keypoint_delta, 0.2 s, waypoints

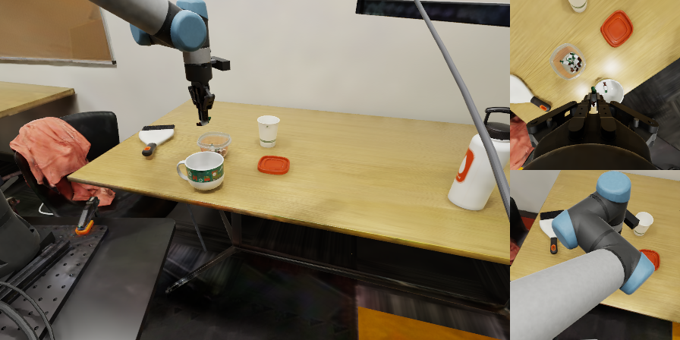R -158 306 831, 0 100 1, 59 0 -81, 10. Camera 518, 0 52 86, 100 0 0

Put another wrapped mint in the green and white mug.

R499496491506501493494501508
